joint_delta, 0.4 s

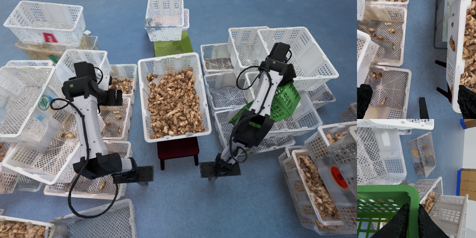R joints -31 96 101 -51 42 -42, 306 -544 627, 9 -84 -54, -16 -54 82, 12. L joints 12 77 98 -85 6 11, 271 274 607, 44 0 -90, -1 -100 -1, 94. Camera -170 -18 1214, 47 -1 -88, -6 -100 -2

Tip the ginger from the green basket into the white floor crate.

R594594497523618508488
